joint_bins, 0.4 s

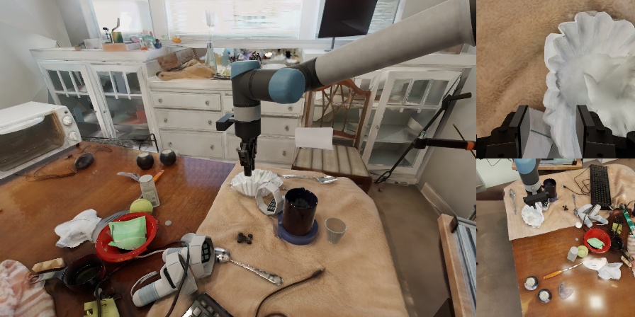R joints -194 -59 85 -109 -87 -29, 657 -8 121, -10 7 -99, 26 -96 -10, 34. Camera 370 510 511, 46 -72 -52, -85 -53 -1

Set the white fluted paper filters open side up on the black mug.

128 132 135 117 128 130 101
